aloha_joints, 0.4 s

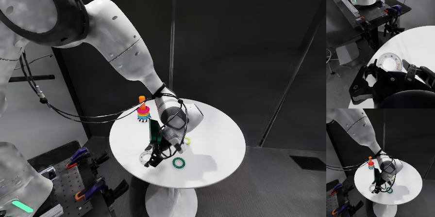R joints -19 39 -5 -109 12 106 6, 408 -138 42, -54 40 -74, 60 80 0, 86. Camera 198 -488 544, 59 64 -49, 73 -68 0
[-0.324, 0.681, -0.089, -1.895, 0.217, 1.849, 0.100, 0.98]

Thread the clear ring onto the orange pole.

[-0.258, 0.555, -0.027, -1.870, 0.326, 1.735, 0.298, 0.53]
